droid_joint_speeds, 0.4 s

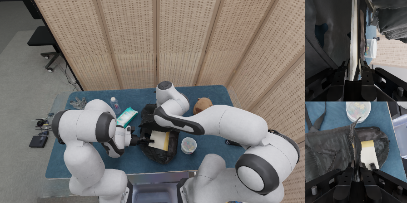R joints 65 -25 -35 -145 -16 118 104, 345 -70 245, -8 -5 -100, -95 31 6, 7. L joints 0 11 -7 -163 -97 117 42, 285 22 74, 5 -91 -42, -5 -42 91, 21. Camera -115 -6 1145, 57 1 -82, 0 -100 -2

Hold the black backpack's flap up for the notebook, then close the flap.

[0.00, 0.00, 0.00, 0.00, -0.01, 0.00, 0.00, 1.00, -0.30, -0.37, -0.28, -0.06, -0.28, 0.70, -0.50, 0.65]
